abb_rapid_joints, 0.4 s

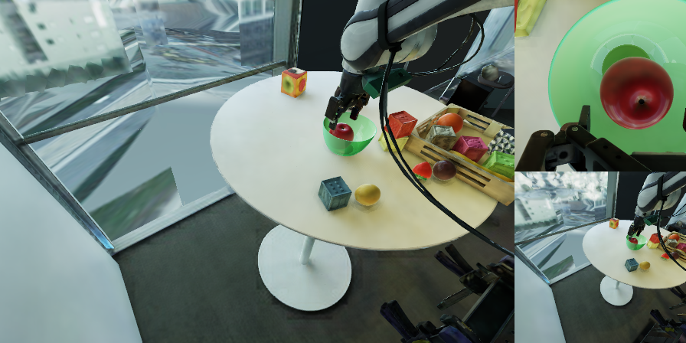R joints -5 38 -5 -92 5 131 -11, 689 -116 79, 0 0 -100, -1 100 0, 85. Camera 312 441 511, 59 -39 -71, -56 -83 -1
MoveAbsJ [-5.5,38.4,-5.2,-91.8,4.8,130.6,-11.4], vmax, fine, tool0;
g_MoveTo 85.4;

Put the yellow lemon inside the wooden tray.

MoveAbsJ [-1.9,16.1,-4.4,-118.6,2.2,135.1,-11.6], vmax, fine, tool0;
g_MoveTo 84.6;
